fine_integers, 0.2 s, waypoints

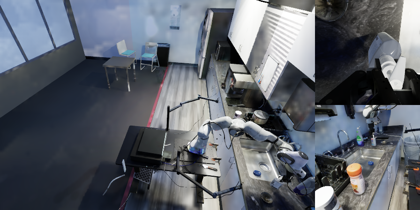R 620 -402 142, -4 -3 -100, 7 100 -3, 26. Camera -367 -1227 1500, -9 79 -61, 99 12 0
62038,-40193,14240,-1060,-31049,409,2640

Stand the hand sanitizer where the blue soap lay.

62570,-40135,13049,-663,-31376,-88,3
